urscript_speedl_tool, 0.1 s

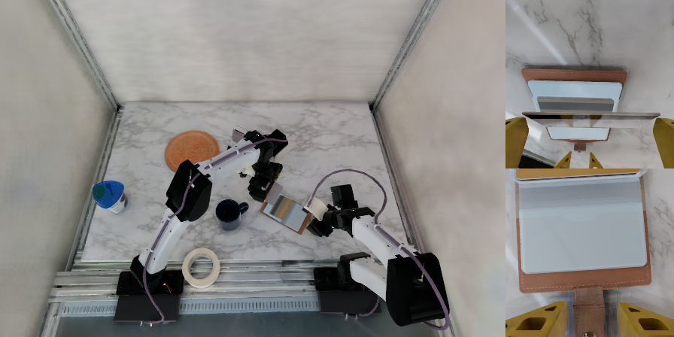R 230 944 355, -38 88 28, 56 -2 83, 33. L 78 900 458, 23 97 -12, 48 0 88, 84. Camera 970, 2 86 51, 100 -2 0

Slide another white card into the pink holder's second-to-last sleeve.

speedl(in_tool([0.040, 0.003, -0.011, 0.06, -0.01, 0.59]), a=5) # right
rq_move(167) # right
speedl(in_tool([0.000, 0.000, 0.000, 0.00, 0.00, 0.00]), a=5) # left
rq_move(40) # left
